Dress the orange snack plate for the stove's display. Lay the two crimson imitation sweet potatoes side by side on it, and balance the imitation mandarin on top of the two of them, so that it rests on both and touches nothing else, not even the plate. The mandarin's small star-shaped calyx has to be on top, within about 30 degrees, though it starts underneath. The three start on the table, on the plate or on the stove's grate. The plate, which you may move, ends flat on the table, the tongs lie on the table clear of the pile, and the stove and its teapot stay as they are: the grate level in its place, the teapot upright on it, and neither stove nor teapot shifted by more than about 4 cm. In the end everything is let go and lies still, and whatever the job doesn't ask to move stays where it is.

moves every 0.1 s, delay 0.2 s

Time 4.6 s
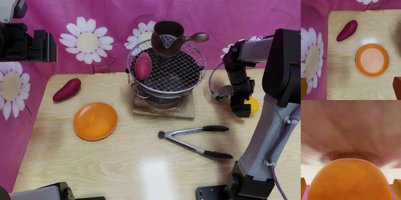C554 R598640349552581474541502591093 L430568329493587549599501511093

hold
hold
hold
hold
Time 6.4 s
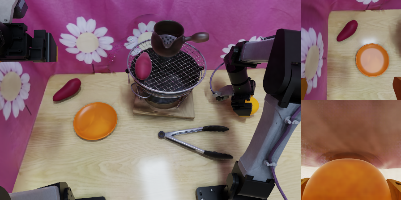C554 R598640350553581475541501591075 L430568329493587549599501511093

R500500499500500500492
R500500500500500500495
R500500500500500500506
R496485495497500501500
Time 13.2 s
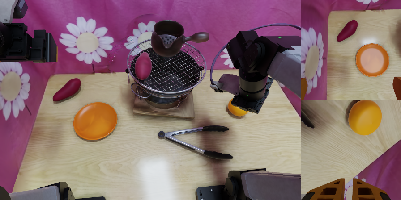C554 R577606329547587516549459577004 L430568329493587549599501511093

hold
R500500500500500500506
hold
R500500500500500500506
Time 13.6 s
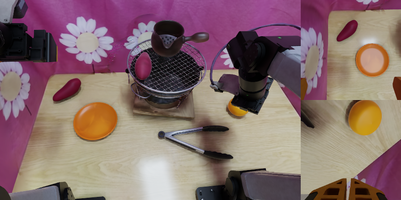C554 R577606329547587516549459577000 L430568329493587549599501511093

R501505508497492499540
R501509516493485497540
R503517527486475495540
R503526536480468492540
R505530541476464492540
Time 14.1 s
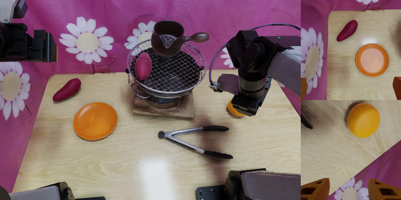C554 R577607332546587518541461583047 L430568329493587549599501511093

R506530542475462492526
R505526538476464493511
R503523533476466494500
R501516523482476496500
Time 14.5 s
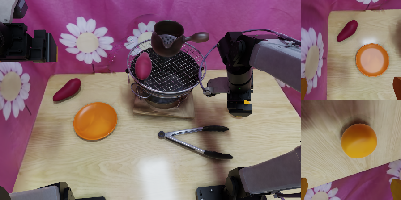C554 R577616344547587513508481598092 L430568329493587549599501511093

R500510515487485497500
R500506506491492498500
R501506501493495499500
R503507496493497499500
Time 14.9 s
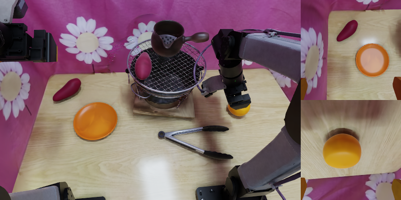C554 R576619351547587513491491599092 L430568329493587549599501511093

R503508495493497499500
R502508495493497499500
R502508495493498499500
R502507495493498499500
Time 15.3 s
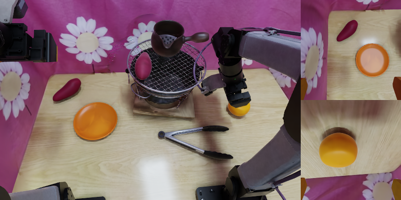C554 R576619352547587513489491599092 L430568329493587549599501511093

R502505495495499499500
R501501496497499499500
R501499497
R501500498
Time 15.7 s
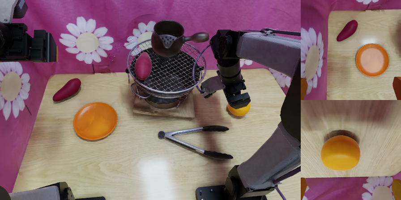C554 R576620351547588510487496599092 L430568329493587549599501511093

hold
hold
hold
R510509502
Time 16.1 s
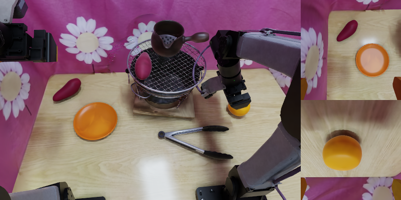C554 R576621351547588509487497599092 L430568329493587549599501511093

R518518505501500499500
R528531507502501498500
R532543507
R528544506
R524538508503500498500
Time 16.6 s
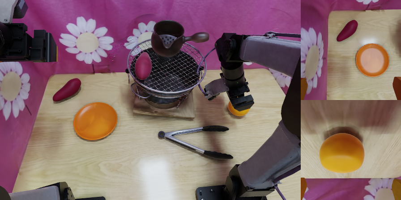C554 R583627350548587506489499599092 L430568329493587549599501511093

R516528503502500499500
R512522497500501499500
R508515495
R505511496
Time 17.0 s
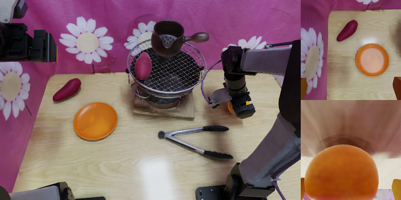C554 R588636350549587505489500599092 L430568329493587549599501511093

R504508498
R503507498
R503507497
R503507498
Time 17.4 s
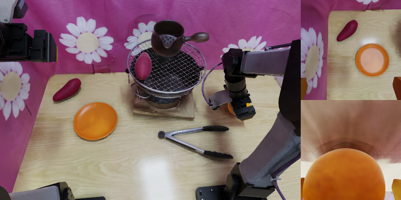C554 R589637350549587505489501599092 L430568329493587549599501511093

R503506498
R503503500
R502501500
hold
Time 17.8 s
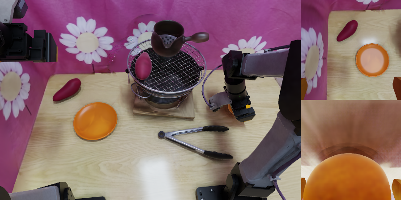C554 R589639349549587504490501599092 L430568329493587549599501511093

hold
hold
hold
R500500499499500500495
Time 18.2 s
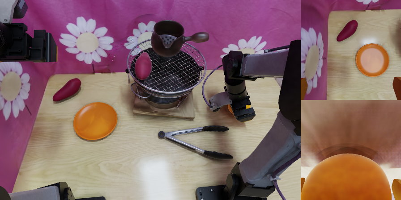C554 R590639349549587505490500599092 L430568329493587549599501511093

R500500499499500500495
R500500500499500500492
R500500500499500500492
R500500500499500501492
R500499500500500500492
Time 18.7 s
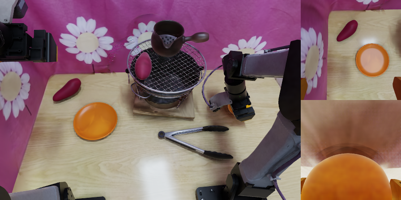C554 R590639349549587505490501599082 L430568329493587549599501511093

R500498500500500500492
R499499500500500500492
R499499500500500500492
R499499500500500500492
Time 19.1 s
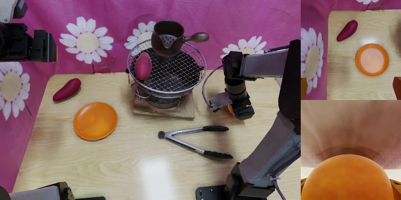C554 R590639349549587504490501599074 L430568329493587549599501511093

R499499500500500500492
R499499500500500500495
R499499500500500500506
R496486492496501501500
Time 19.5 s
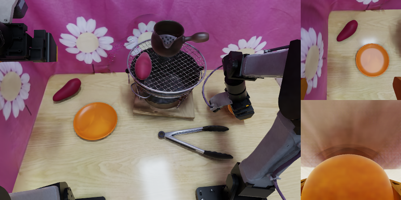C554 R590639349549587504490501599072 L430568329493587549599501511093

R493472484493502501500
R484455477504508503500
R475442473519515504500
R458440466535519510500
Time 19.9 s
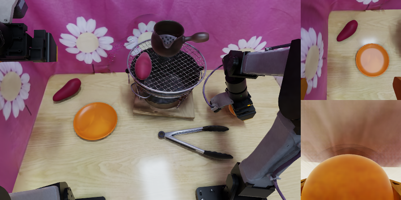C554 R589636345549587498492507599072 L430568329493587549599501511093

R446451457542520515500
R435470450539514523500
R430481451536508527500
R425489458531500533500
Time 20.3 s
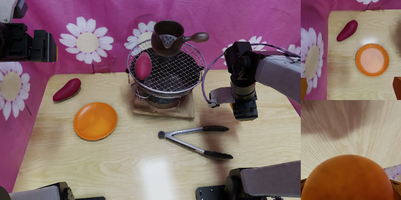C554 R575617334543586527504469595072 L430568329493587549599501511093

R422493462527494537500
R416496469522490543500
R410495474518487547500
R404493478512489553500
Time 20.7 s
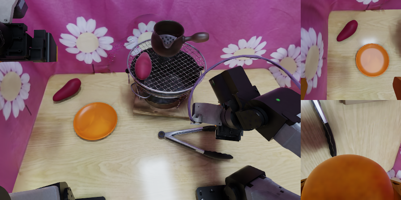C554 R551613319511583555505444583072 L430568329493587549599501511093

R396488483509491559500
R391483485502494564500
R387476485497496568500
R389471486492498568500
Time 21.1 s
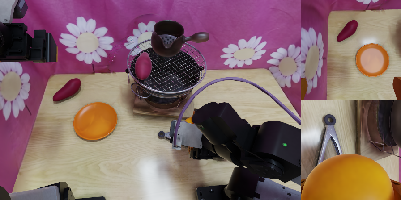C554 R526616309468575558513443581072 L430568329493587549599501511093

R391469484488499566500
R400470484486499561500
R407467484485499559500
R414466484483499556500
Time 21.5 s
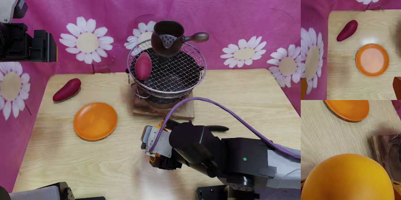C554 R500621304440562550532461586072 L430568329493587549599501511093

R419465483482499554500
R432472484485498544500
R447480485488498533500
R462483488492497524500
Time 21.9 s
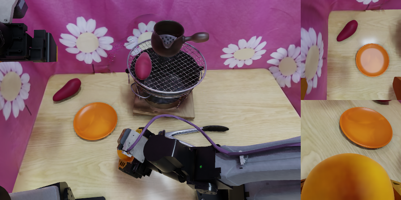C554 R481628300426553543542485590072 L430568329493587549599501511093

R470487490494497517500
R474480492496497516500
R475473493498497516500
R476467494499497518500
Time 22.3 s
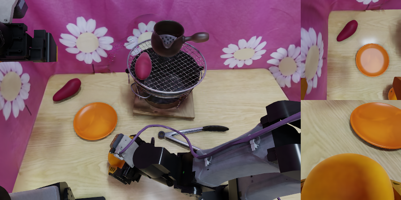C554 R478635298426554540543492590072 L430568329493587549599501511093

R476466494499497518500
R478468494499497517500
R479469494499497516500
R481471495499497515500
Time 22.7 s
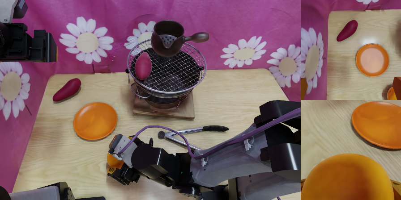C554 R476634298425553540543494590072 L430568329493587549599501511093

R485475498500498513500
R489480499500499510500
R493485500501500507500
R495489500501500505500
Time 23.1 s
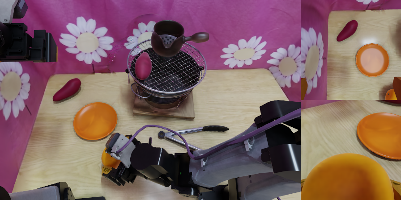C554 R473630297420546537541498591072 L430568329493587549599501511093

R498493501501500503500
R499496501
R500498501
hold
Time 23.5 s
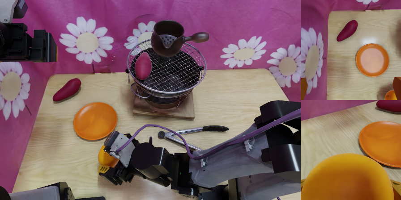C554 R471627297418543537541500591072 L430568329493587549599501511093

hold
R498500501501500503500
R495500502502500507500
R496509502502500505500
R500523501
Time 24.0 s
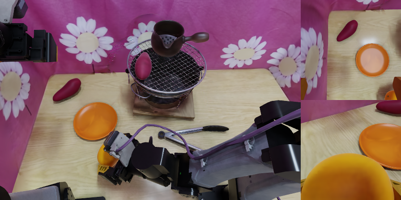C554 R470625297416538538541501591072 L430568329493587549599501511093

R506528500500500496500
R510529499500500494500
R512527499499500493500
R513528499499500492500
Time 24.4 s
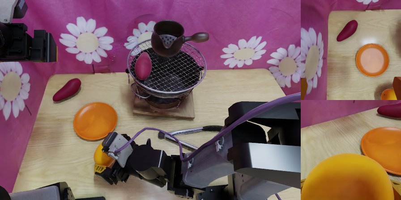C554 R468629297415536538541502591072 L430568329493587549599501511093

R513526499499500492500
R512522499499500493500
R512520499500500493500
R512519499500500494500
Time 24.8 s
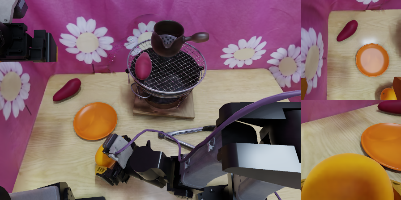C554 R469631297415538538541501591073 L430568329493587549599501511093

R512520499500500494500
R512520499499500493500
R510517499499500494500
R505509500500500496500
R503507500500500497500
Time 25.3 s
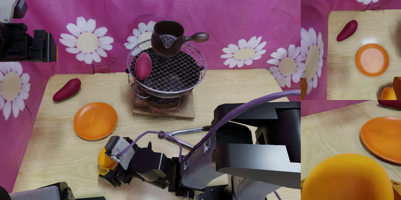C554 R471634297417540537541501591073 L430568329493587549599501511093

R503506500
R502504500
R502503500
R501502500
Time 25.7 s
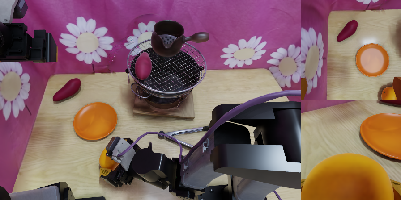C554 R471635297417541537541500591073 L430568329493587549599501511093

R501502500
hold
hold
hold
hold
